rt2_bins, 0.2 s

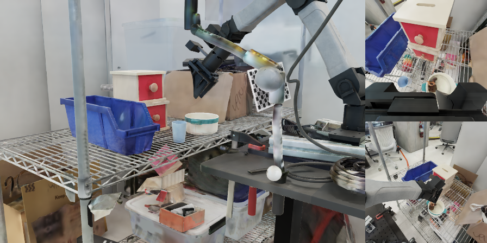R 513 -17 142, 60 29 -75, 35 -93 -8, 55. Camera -223 885 283, 66 -73 -20, -74 -67 0

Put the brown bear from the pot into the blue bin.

0 129 119 123 129 131 133 68
